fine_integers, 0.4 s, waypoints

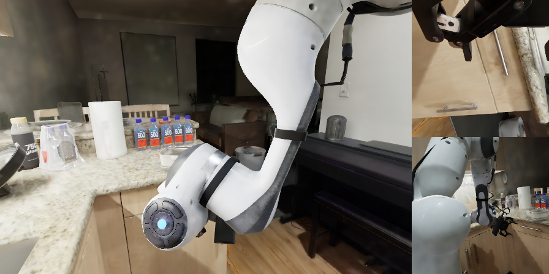R 580 155 -11, 72 -51 -48, 36 -32 88, 88. Camera 102 377 331, 87 -43 -24, -44 -90 -2
57968,15545,-1099,19174,9246,6091,8820

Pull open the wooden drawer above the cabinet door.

65194,22188,-8113,15331,10563,7319,8820
